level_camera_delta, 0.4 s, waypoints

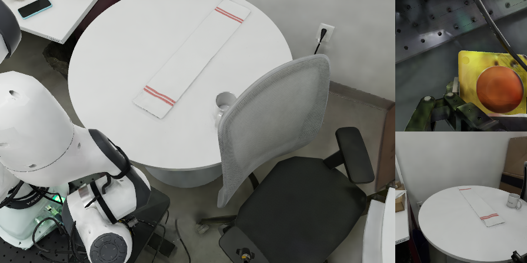R -234 979 168, -21 94 27, 80 0 60, 76. Camera 1098, 0 90 45, 100 0 0

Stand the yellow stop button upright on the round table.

R500500500500501500460
